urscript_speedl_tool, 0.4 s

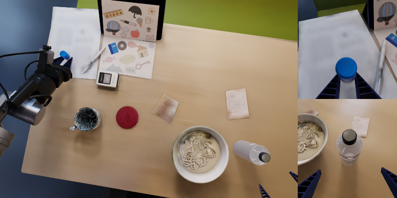R 394 701 -211, -27 70 66, 93 0 38, 103. L -323 843 216, 26 61 75, 95 -1 -32, 26. Camera 904, -1 100 6, 100 1 0

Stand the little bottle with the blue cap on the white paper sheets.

speedl(in_tool([0.000, 0.000, 0.000, 0.00, 0.00, 0.00]), a=5) # right
rq_move(1) # right
speedl(in_tool([-0.051, -0.027, 0.034, 0.01, 0.00, -0.02]), a=5) # left
rq_move(255) # left
